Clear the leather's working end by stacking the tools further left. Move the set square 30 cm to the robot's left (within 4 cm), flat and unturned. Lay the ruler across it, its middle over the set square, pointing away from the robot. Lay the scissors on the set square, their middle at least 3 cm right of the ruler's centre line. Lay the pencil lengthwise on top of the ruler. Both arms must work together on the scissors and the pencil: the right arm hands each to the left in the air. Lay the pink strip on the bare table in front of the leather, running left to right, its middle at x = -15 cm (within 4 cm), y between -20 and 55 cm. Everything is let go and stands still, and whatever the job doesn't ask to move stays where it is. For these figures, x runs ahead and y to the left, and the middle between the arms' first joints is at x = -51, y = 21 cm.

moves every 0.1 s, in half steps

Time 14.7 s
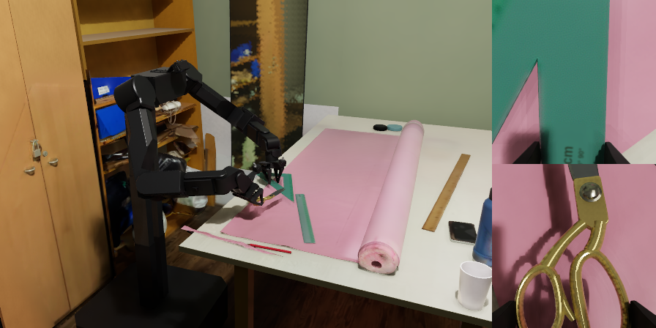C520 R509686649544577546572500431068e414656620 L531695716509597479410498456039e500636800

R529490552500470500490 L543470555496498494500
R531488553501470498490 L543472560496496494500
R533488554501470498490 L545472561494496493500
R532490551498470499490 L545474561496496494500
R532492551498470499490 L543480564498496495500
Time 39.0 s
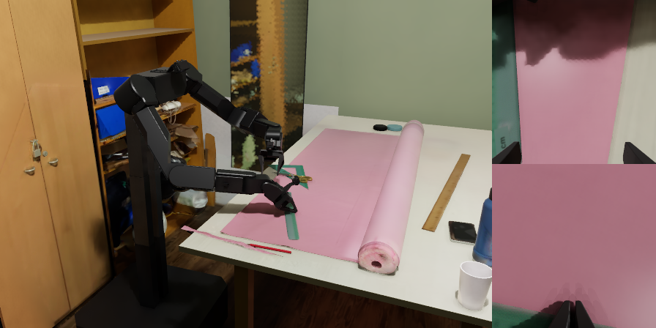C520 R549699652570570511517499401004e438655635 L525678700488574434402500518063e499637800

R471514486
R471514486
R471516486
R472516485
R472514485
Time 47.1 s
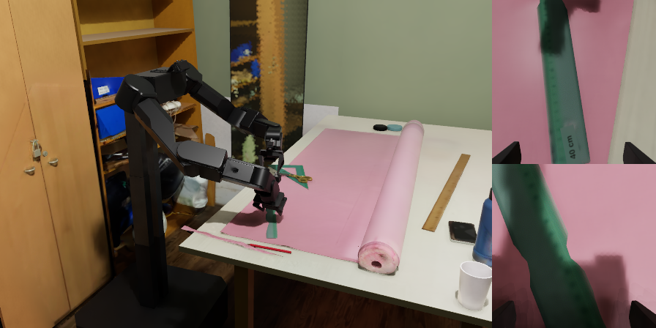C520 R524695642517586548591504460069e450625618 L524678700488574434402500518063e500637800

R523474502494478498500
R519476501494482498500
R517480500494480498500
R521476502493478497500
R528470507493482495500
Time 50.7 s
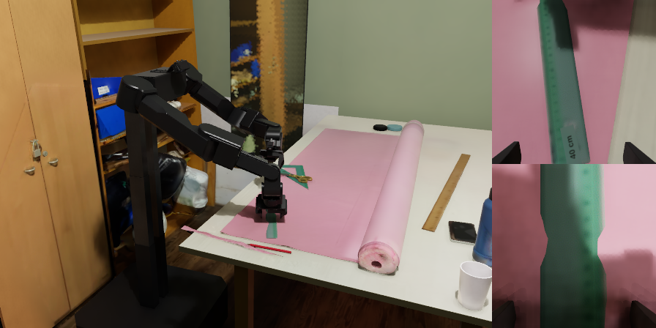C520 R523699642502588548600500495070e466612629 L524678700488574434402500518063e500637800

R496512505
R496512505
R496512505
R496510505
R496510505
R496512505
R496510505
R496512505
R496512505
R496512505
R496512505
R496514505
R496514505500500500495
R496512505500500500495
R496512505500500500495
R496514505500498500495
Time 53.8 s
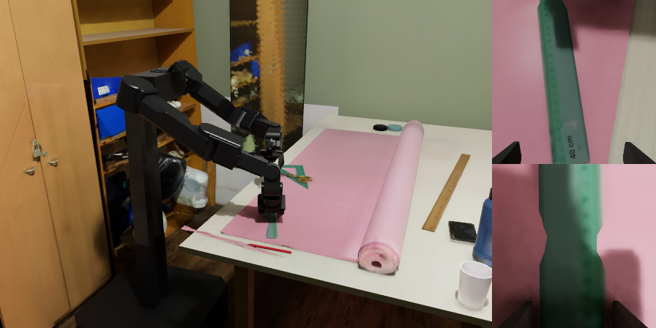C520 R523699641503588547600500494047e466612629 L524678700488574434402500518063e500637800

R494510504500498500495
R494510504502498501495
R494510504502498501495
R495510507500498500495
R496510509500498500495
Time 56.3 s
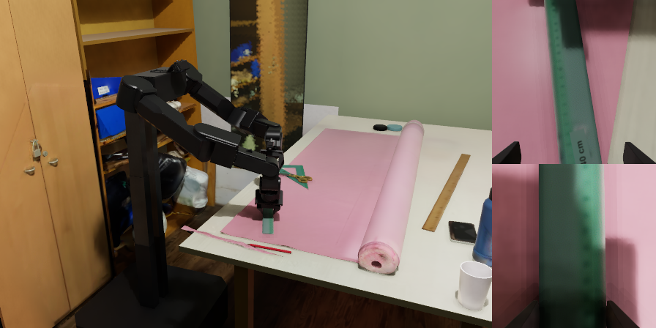C520 R520694643500589545600503493041e462611624 L524678700488574434402500518063e500637800

R511424539505506493500
R506446567507504492500
R495474573508504497500
R486492574507504498500e478526489
R489490567505504498500e487508490
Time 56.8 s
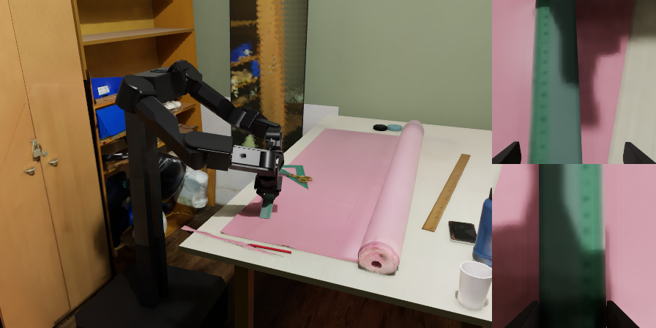C520 R521687659506588548599502485041e455617618 L524678700488574434402500518063e500637800

R491486529496496499500
R496484526501500498500
R495486528
R491488539501500496500
R489494528
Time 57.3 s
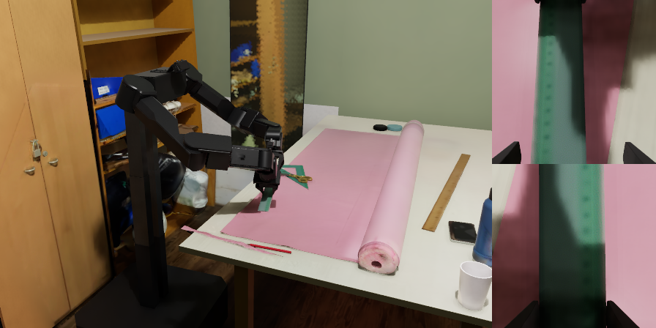C520 R521685667508589546599500483041e455618618 L524678700488574434402500518063e500637800

R487494521
R494490515
R494490515503500499500
R494492515
R492494514
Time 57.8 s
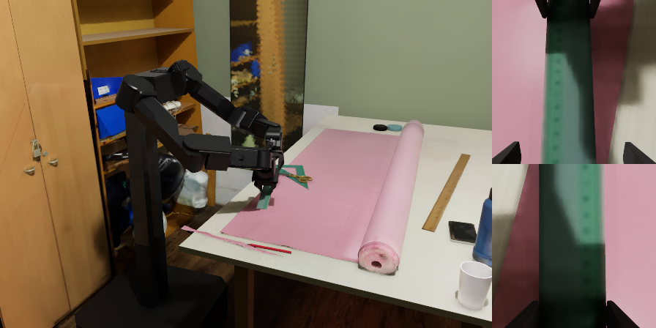C520 R520685671508588546598500482041e454619619 L524678700488574434402500518063e500637800

R494492515503500499500
R495492517
R493492512
R494492504
R497492503
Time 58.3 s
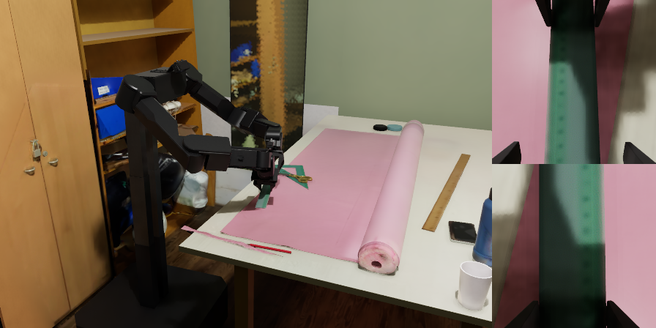C520 R520685673508588546598500482041e454620619 L524678700488574434402500518063e500637800

R497492501
R497492501
R497492501
R499494497
R500496496
R501496496
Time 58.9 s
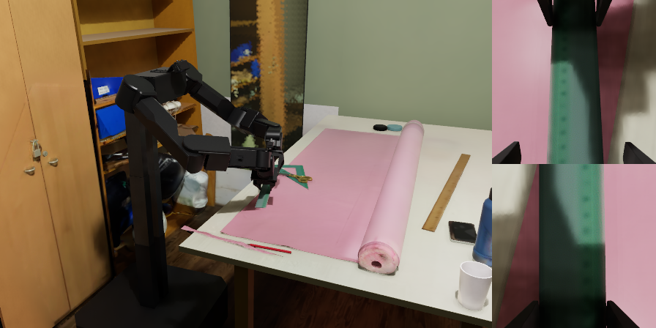C520 R519684673508588547598500482041e454620618 L524678700488574434402500518064e500637800

hold
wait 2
L496510488
L494518478
L491520475498500499500
L492522482
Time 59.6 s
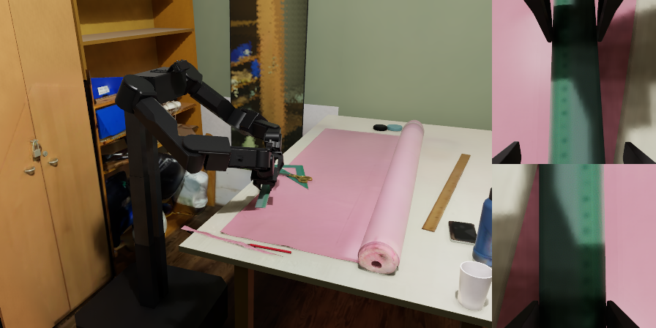C520 R519684673508588547598500482041e454620618 L524678696489573433402502519064e500638798

L494528493
L493530495
L492528493
L494526493
L496528499
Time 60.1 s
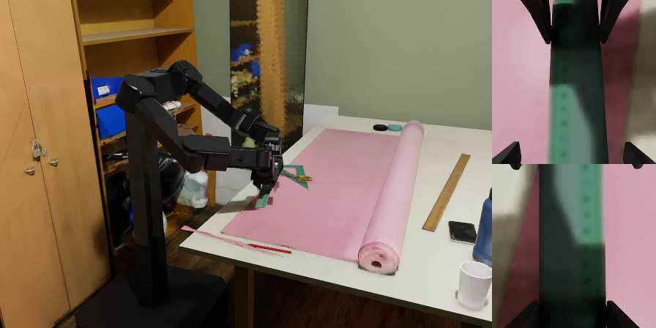C520 R519684673508588547598500482041e454620618 L524682694489573432402502518064e499639795

L496528500
L495522502
L493516502
L495512502
L495512502
L496512500
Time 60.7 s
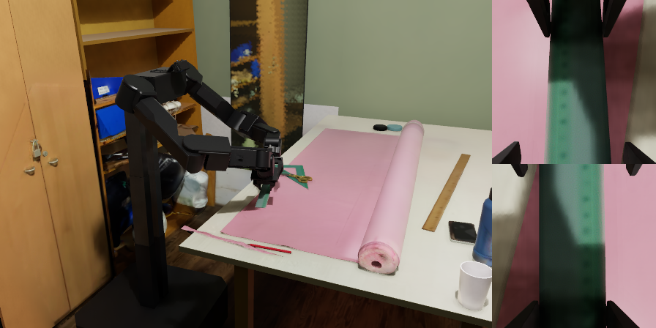C520 R519684673508588547598500482041e454620618 L524683694489573433402502518064e499640795

L496512500
L496506500
hold
hold
hold
hold
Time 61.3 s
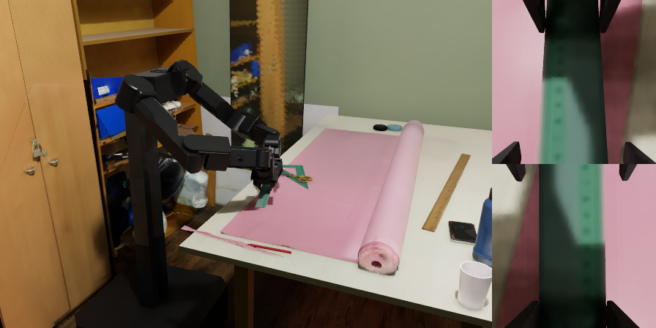C520 R519684673508588547598500482041e454620618 L523685694489574433402501518064e499641795

L500500500500498500460
L502500501500498500460
L500500500500500500460
L502500501500500500461
L502500501500498500461
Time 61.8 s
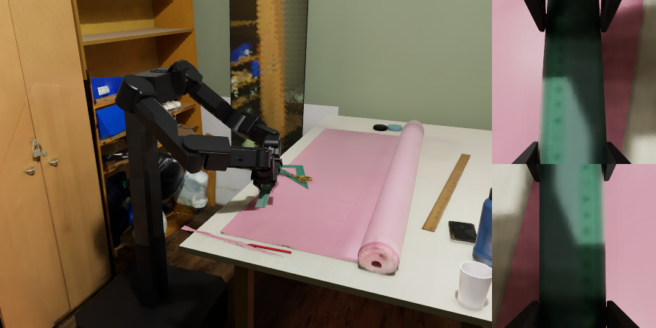C520 R519684673509588547598500482041e454620618 L523685694489574433402501517040e499641795

L502498501500498500461
R500500500500500500520
R500500500500500500520
R500500500500502500514
hold
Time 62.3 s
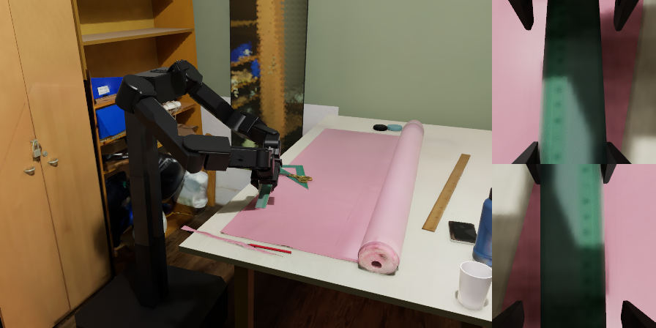C520 R519684674508588547598500482059e454620618 L523685694489574433401501517040e499641795

hold
hold
R499502497
R496484483
R490466470
R487462452498504499500
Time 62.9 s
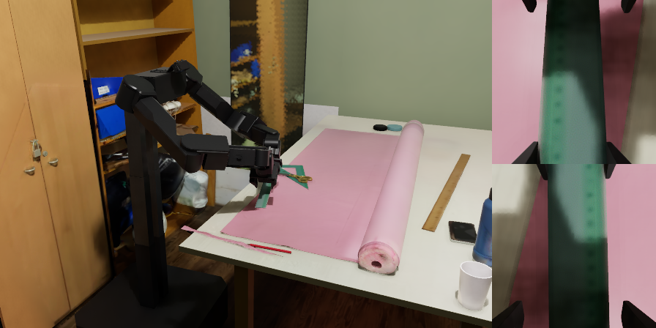C520 R518681672508588547598501482060e452619616 L523685694489574433401501517040e499641795

R483466444498508499500
R476482447498520499500 L510500519500490500490
R472490450498532499500 L519500540500478500490
R464498456500534500500 L523502561500470500490
R457510462501534503500 L530502572500468500490
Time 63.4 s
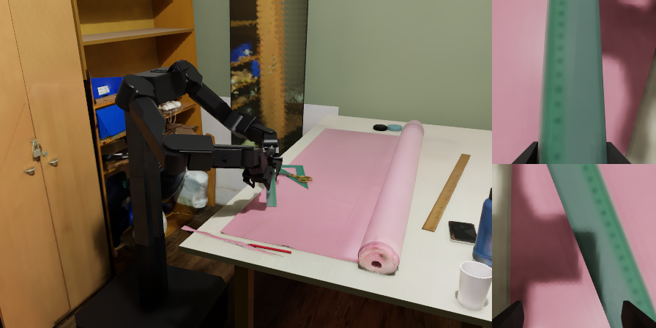C520 R513676656520589541590499457060e438616604 L527686701500574433400501501040e495643802

R460510465502534501495 L529496567500468500490
R465506465502534501495 L528494560497468501490
R463508462502534501495 L525494561497468501490
R465510463502536501495 L526500566500468500490
R463510462502536501495e434522483 L528498565500468500490
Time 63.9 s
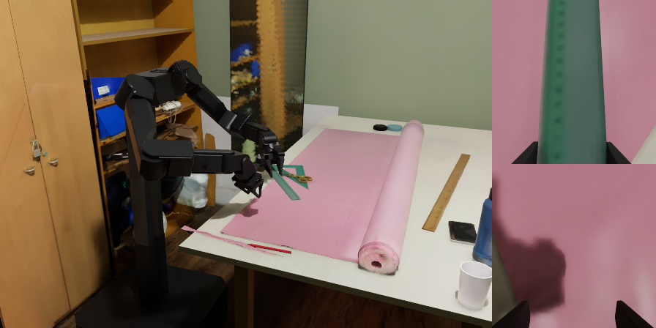C520 R507678645532589532573499431052e424618598 L533687714517574435403500475040e487644813

R463510464502534501495e437520486 L528498565498468499490
R465510463502536501500 L528500565498468499490
R467508459501536503500 L528502567501468498490
R467506459499536502500 L530502566501468498490
R465508458502536501500 L531500564501468498490e465512523
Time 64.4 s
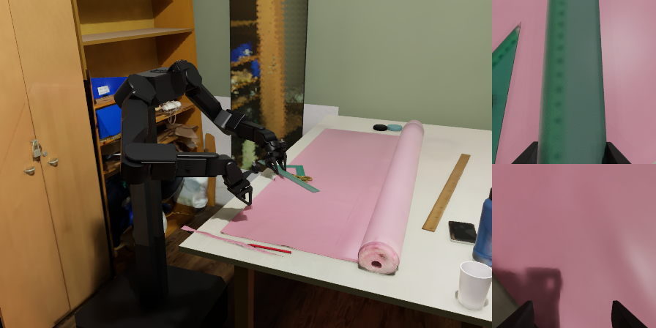C520 R499680632540590518542499409047e409620595 L541688730537574443416500445040e479645821

R463510462502534501500 L532502566501468498490e466512521
R465512458501536503500 L531504564498466499490
R468510462502536501500 L528504560501468498490
R468510462502536501500 L530502566501468498490
R464510460501536503500 L530504566501468498490
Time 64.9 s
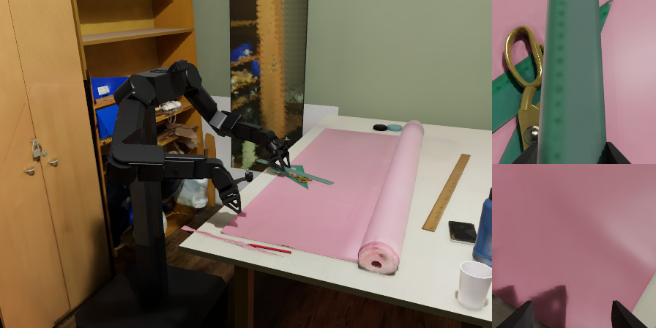C520 R492682620543590503509499400047e400621593 L548690745551574456436499423040e473648825

R467510459501536503500e464514503 L533504569501466498490
R469510460502536501500e466516504 L531506568503468499490
R467514459502538501500 L531508568503468499490
R467514457502538501500 L529510563501468498490
R470512456502536501500 L526516560500470500490
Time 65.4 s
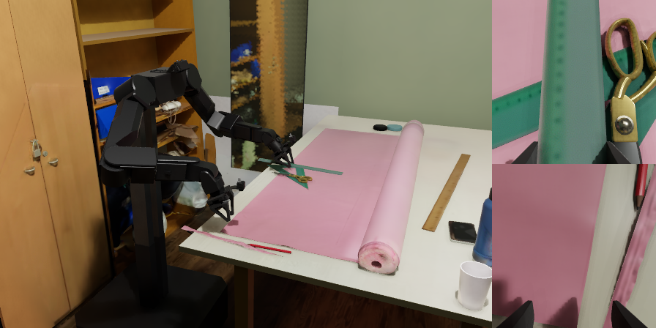C520 R485685609541590489474500403047e394623594 L555690760562573472460500409040e469649826

R480510475501520503500 L516512536502482501490
R482514480501518503500 L508508512502494501490
R484516476502524501500 L503506497
R480520479502522501500 L503504499e495510491
R487518489502514501500 L503504499
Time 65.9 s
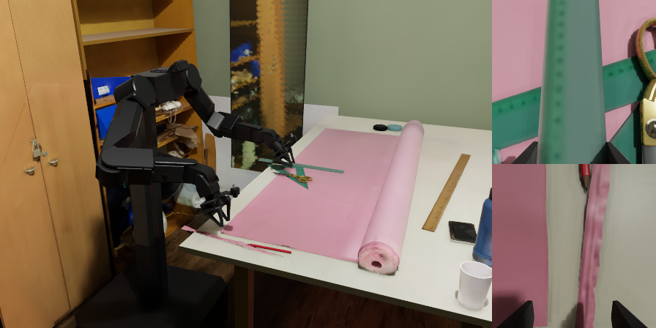C520 R481686603538590481458499409047e391624594 L556691763564573476464501407040e468650826

R492520493502510501500 L503504499
R494520493502508501500 L501508503
R493526497503508503500 L499504502
R493528497503508503500
R497528497504508501500
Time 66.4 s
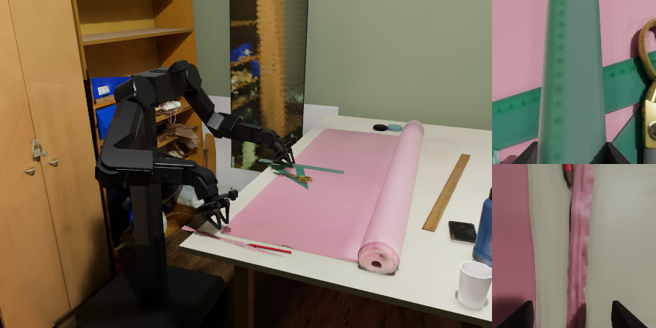C520 R479688601538590479453499411047e391625595 L557692764563574476465500406040e468651825

R494530498504508501500
R494524498504506501500
R497520501
R500514500
R499512502
